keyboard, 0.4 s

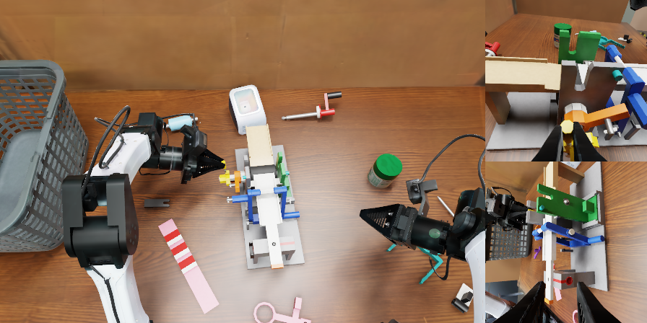R 252 666 233, -76 46 46, 54 84 3, 26. L -66 722 389, 96 29 4, 8 -14 -99, 8. Camera 866, -1 88 48, 100 1 0

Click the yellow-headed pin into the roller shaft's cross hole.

L> a8 r1 w3 j2 x8
